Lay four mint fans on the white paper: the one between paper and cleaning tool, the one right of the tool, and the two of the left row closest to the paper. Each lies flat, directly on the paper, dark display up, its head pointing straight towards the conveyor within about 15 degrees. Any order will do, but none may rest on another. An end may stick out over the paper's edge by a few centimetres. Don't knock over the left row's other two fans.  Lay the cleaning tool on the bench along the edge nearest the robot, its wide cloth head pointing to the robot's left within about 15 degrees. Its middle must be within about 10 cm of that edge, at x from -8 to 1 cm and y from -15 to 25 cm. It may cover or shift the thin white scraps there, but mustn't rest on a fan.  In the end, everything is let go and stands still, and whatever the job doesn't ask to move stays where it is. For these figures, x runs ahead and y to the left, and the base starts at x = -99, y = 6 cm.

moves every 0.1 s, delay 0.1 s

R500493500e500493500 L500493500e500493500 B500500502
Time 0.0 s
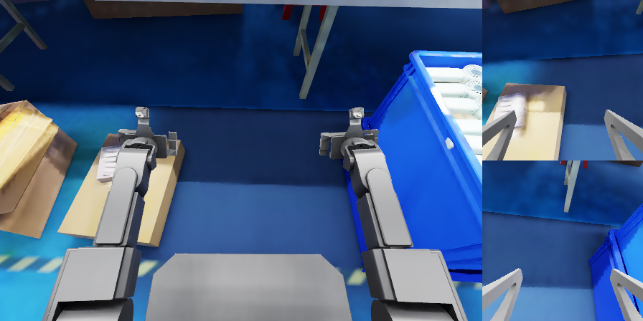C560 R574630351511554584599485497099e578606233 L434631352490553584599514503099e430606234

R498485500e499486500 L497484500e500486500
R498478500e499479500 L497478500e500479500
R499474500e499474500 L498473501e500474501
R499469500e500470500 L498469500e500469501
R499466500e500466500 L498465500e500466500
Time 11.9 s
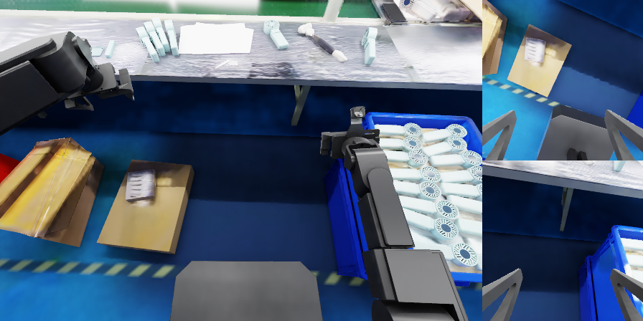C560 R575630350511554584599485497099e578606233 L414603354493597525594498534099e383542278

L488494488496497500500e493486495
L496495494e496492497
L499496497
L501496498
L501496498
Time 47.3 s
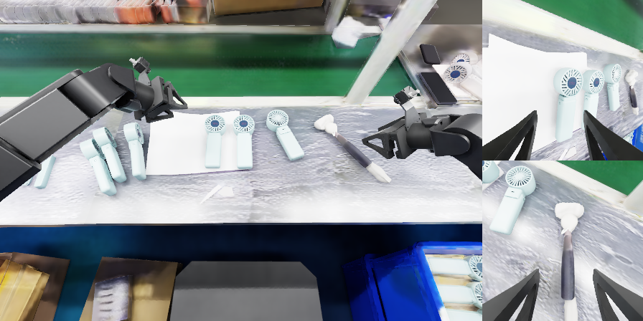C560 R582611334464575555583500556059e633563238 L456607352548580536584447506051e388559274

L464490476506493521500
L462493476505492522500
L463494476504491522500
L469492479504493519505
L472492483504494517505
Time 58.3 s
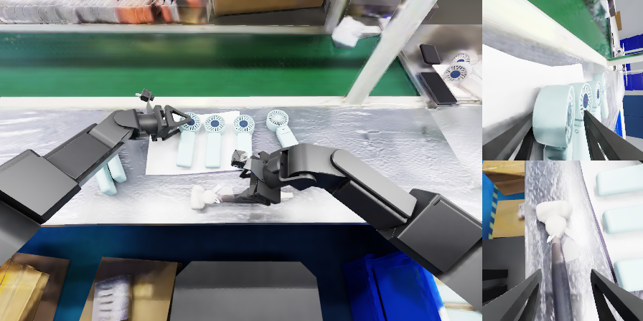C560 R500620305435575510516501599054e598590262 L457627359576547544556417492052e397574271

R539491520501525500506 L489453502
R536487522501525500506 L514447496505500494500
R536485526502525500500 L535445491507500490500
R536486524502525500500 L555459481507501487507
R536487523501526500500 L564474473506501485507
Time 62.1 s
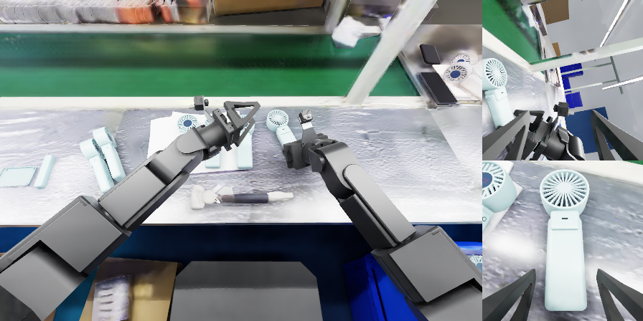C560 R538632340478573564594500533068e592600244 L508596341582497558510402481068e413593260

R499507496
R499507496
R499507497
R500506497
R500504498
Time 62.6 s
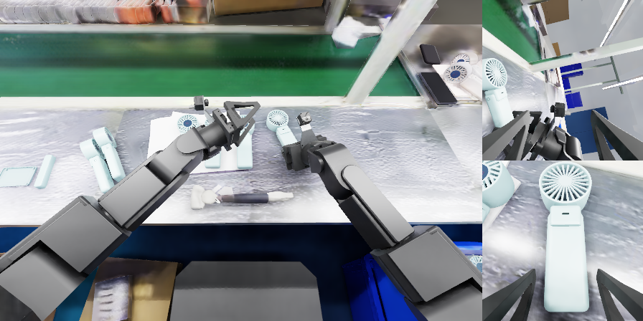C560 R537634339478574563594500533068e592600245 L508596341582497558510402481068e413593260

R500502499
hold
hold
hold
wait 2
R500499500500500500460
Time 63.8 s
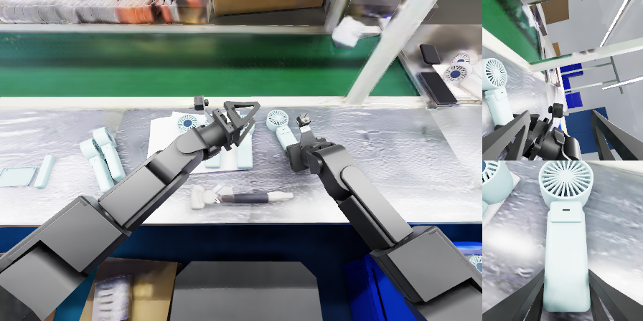C560 R537635339478575563594499534044e592600244 L508596341582497558510402481068e413593260

R500489500
R500479500
R499458501501500503490
R499439505503500507490
R497440508503500517490
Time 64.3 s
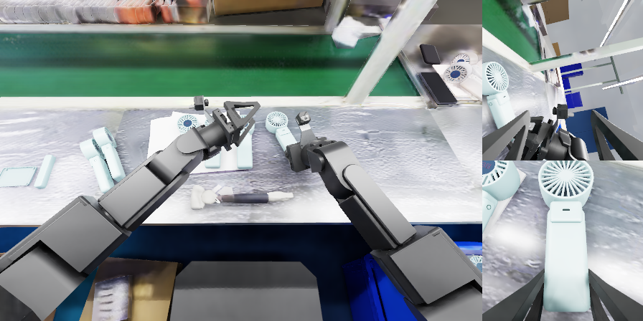C560 R536630336477578558594503534044e592600244 L508596341582497558510402481068e413593260

R496450512503501524490
R501466510501502524490
R499474507499501525490
R500480504498501525490
R499486503497502525490
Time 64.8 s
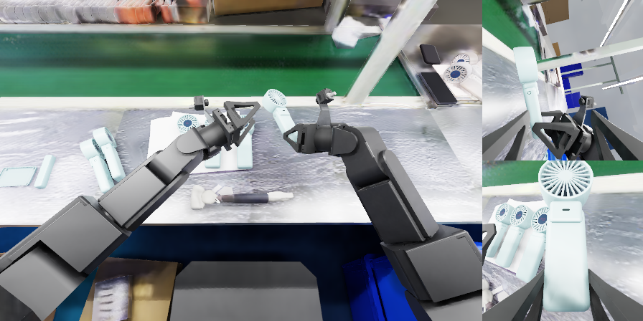C560 R531613337445562556583543534044e592600242 L508596341582497558510402481068e413593260

R497489502496502526490
R496488502495502526490
R498488503495502525490
R498487503496501525490
R498488503496501526490
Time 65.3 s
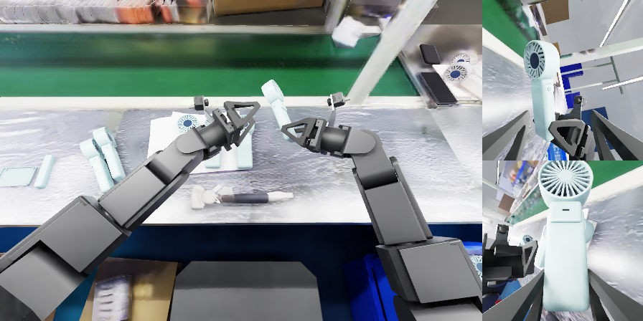C560 R527607336421534551553579529044e587603238 L508596341582497558510402481068e413593260

R497489503495501526490
R497490503495501525490
R497489503495501526490
R498490503495501524490
R498491502496501521490
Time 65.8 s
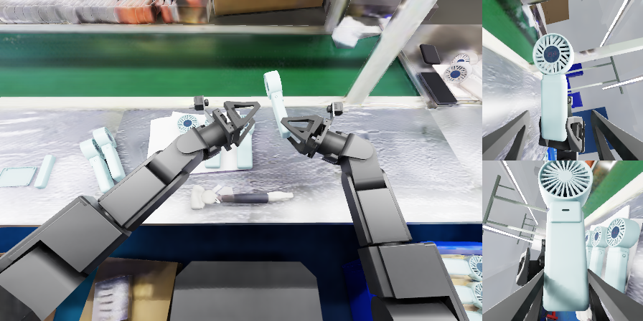C560 R523601336413498549510597522044e578606236 L508596341582497558510402481068e413593260

R500492502498501515490
R501494502499502510490
R503495502499502506490
R504495502
R504495503
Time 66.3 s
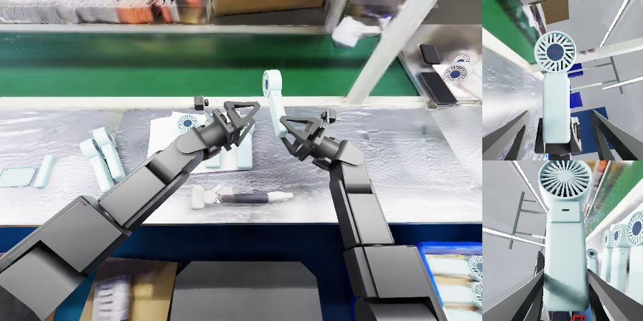C560 R521600336415483550491598518044e571608234 L508596341582497558510402481068e413593260

R505494503
R505494503
R505494503
R503495502
R502495502
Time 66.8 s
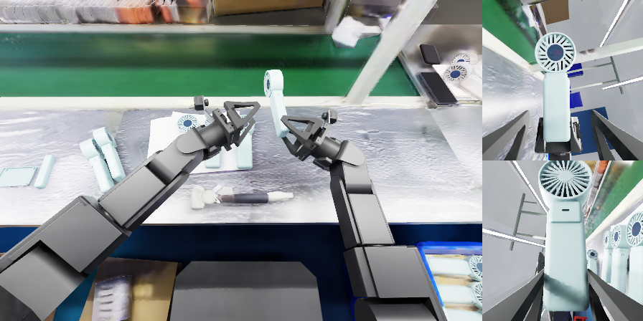C560 R522600336416483551490598518044e571608234 L508596341582497558510402481068e413593260

R501496501
R501498501
R501498501
R501498501
R500498501
R500498501
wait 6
L507501505500501501500
L515502511499502501500
L525503519498503501500
L529502527498503502500
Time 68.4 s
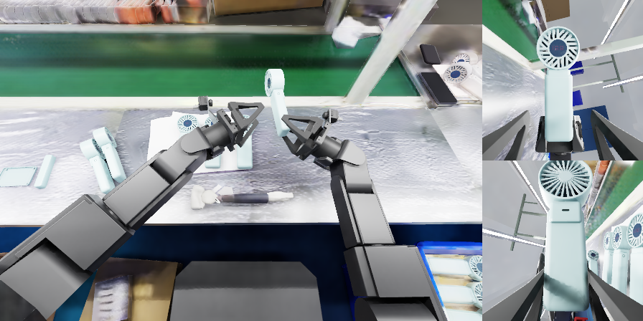C560 R522599337416482551490598518044e571608234 L512597341583498556510402482068e415593262

L525502526
L520503522
L516505517
L515504515
L509501511
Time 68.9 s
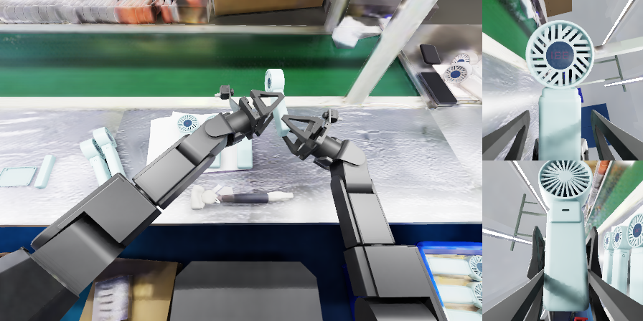C560 R522599337416482551490598518044e571608234 L523597349584500554511402483068e425593271

L503500508
L499501506500500501460
L499501506500500501460
L499500506500500501460
L499500506500500501460
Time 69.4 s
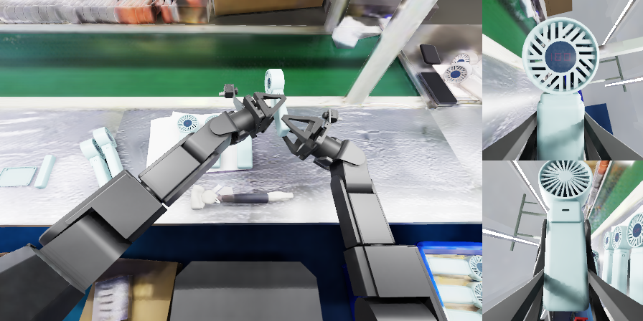C560 R522599337416482551490598518044e571608235 L525597350584500554510402483044e427593272

L499499505500499501460
L498500504500499501460
L499500503
L499500503
L498500503
L499501502
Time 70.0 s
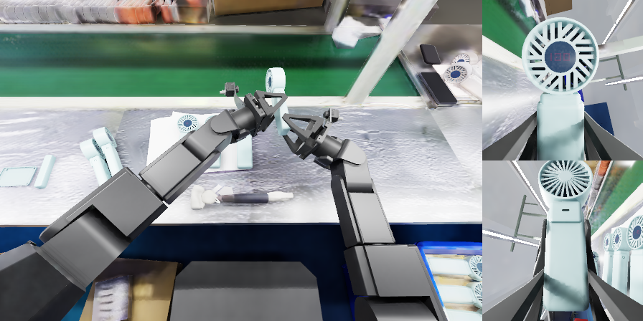C560 R523599337416482552490598518044e571608235 L525597351585500553511402483044e428592273

hold
R499500498
R499500498
R499500498
R500500498500499499532
R500500498500499499532
R500500498500500500528
R500499499500500500508 L502494497
R508501495 L494495496500501502490
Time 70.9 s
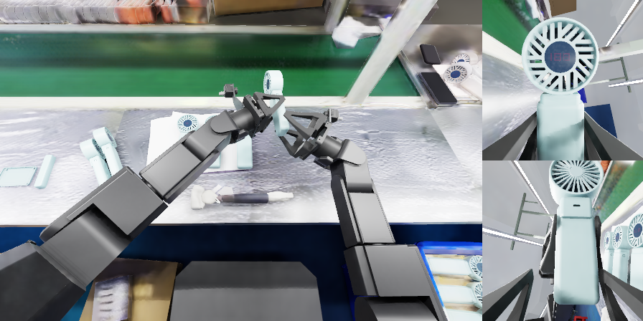C560 R522599337416482551490598518074e572608234 L524600352584503554513402485044e427592273

R515503491 L485499495499500507490
R531508483 L468500494500500514490
R546513476 L454505494500500520490
R550515474499503498500 L444506494500500524490
R545513475 L448502491500502524490
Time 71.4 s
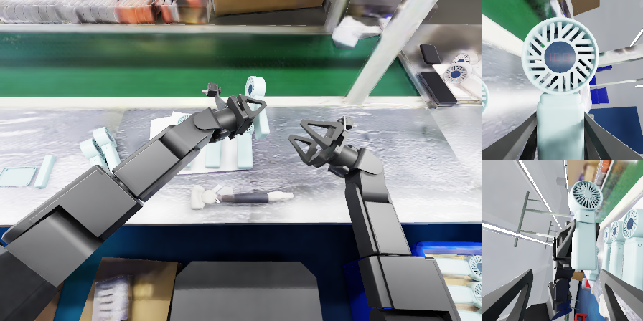C560 R533601330415480549489597520074e577607229 L509606352579526556538408490044e416587273

R532510481 L451499490500503524490
R524508487 L450501491499501525490
R514504494 L449503490498501525490
R508504497 L450504490498502525490
R506503498 L449506491498502525490
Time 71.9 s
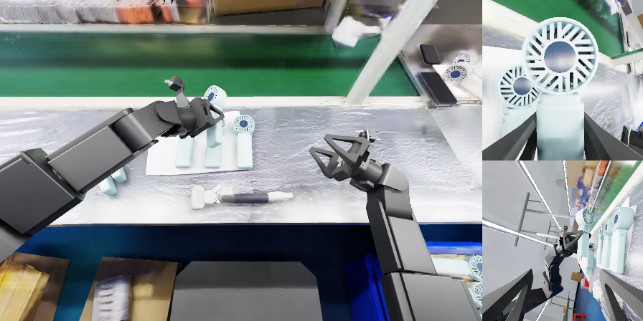C560 R543603324416480550489597520074e583605222 L480612349557563553576436495044e397572273

R505503498 L448507491498501525490
R506503498 L447509491498501526490
R506503498 L448510490497501525490
R504503498 L452510491497500523490
R502502498 L454511492497500522490
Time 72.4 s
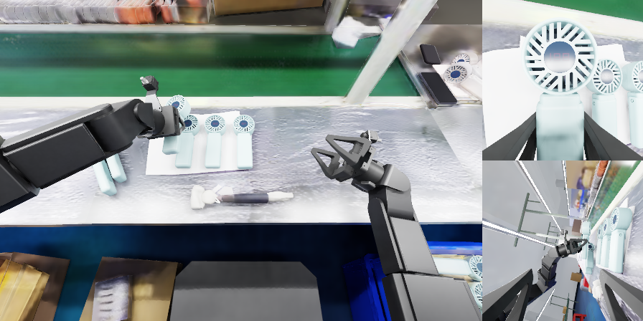C560 R544604323416481551490598520074e583605221 L452619347521584550597478497044e388558275

L468515493497501515490
L478520495498500510490
L484525497498499507490
L490528497498499503490
L495526497
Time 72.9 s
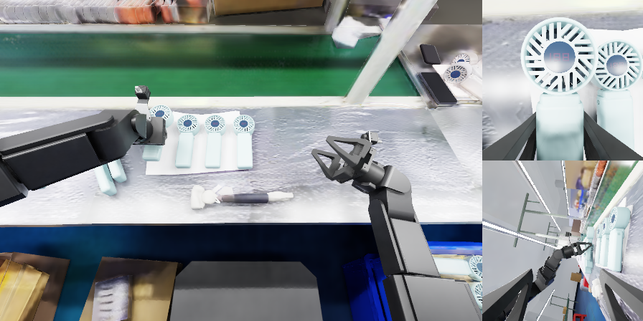C560 R545604323416481551490598519074e583605221 L439626346503587549600499496044e387554277

L499528493
L499519493
L499510494
L500505495
L500505496
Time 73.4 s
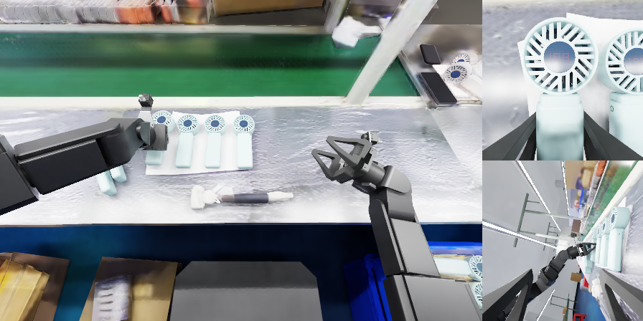C560 R545604323416481551490598519074e583605221 L438632346502588548600499497044e389557277

L500505495
L500505495
L500505496
L500503497
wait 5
L500499500500500500516
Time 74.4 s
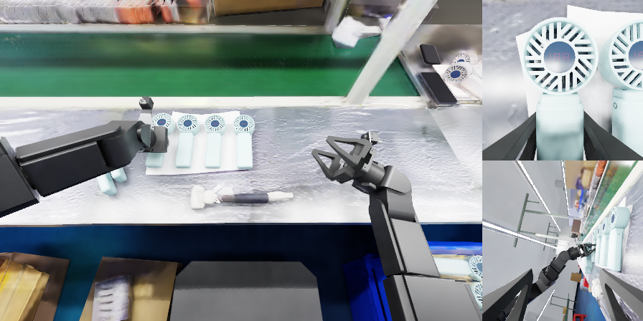C560 R545604323416481551490598519074e583605221 L438634345502588547600499497044e389558276

L500498500500500500516
L500488500500500500515
L501478500
L504460498
L502444499
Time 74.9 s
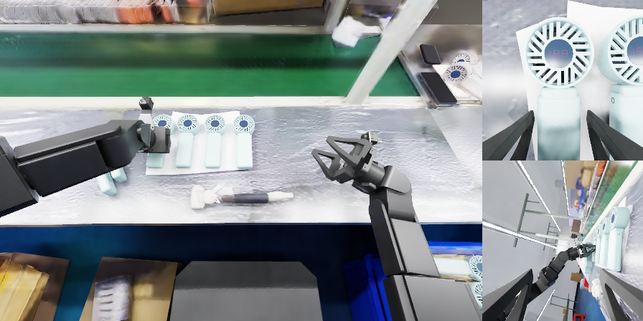C560 R545604323416481551490598519074e583605221 L438631343501589545600500498058e388556276

L502440489503501500500
L504444478503502499500
L508458477502504498500
L506469483501503499500
L504481493
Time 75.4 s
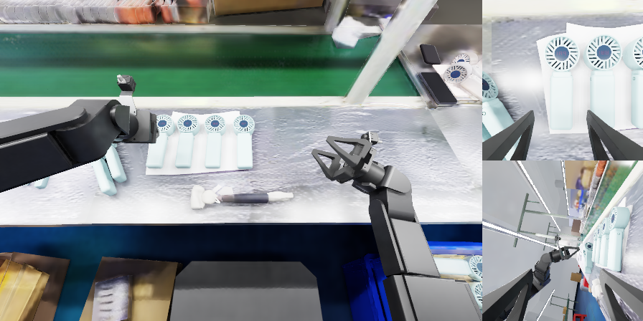C560 R545604323416481551490598519074e583605221 L438610336501589546600500498058e381547273

L503488498
L499493500
L499493500
L499493500
L499493500
L499495500
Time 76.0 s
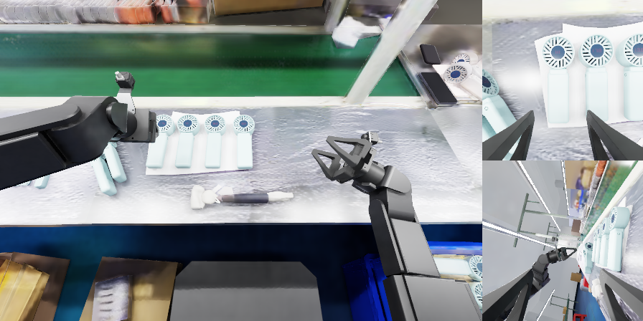C560 R545604323416481551490598519074e583605221 L439607335502588547600499497058e381545273

L499497500
hold
hold
hold
hold
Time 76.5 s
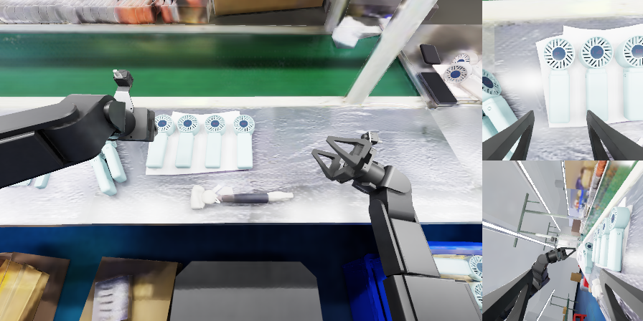C560 R545604323416481551490598519074e583605221 L439607335502588547600500497058e380544273

hold
hold
hold
hold
hold
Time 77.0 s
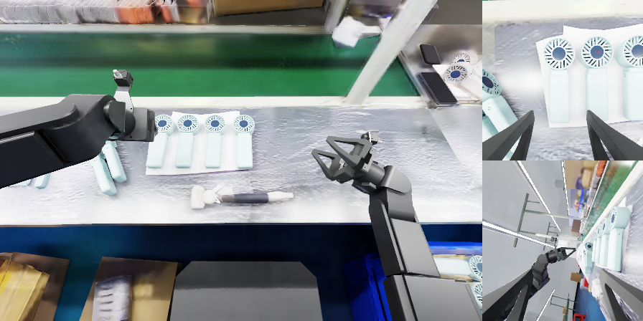C560 R545604323416481551490598519074e583605221 L439607335502588547600500497058e380544273

hold
hold
hold
hold
hold
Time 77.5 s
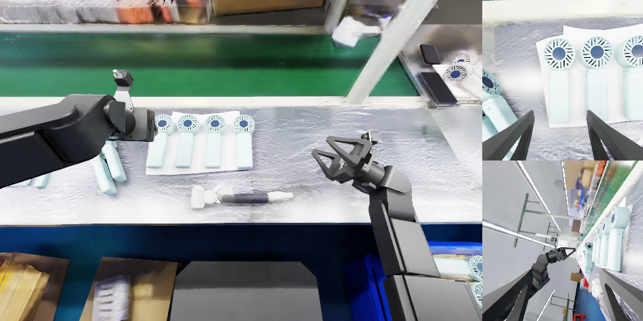C560 R545604323416481551490598519074e583605221 L439607335502588547600500497058e380544273

done
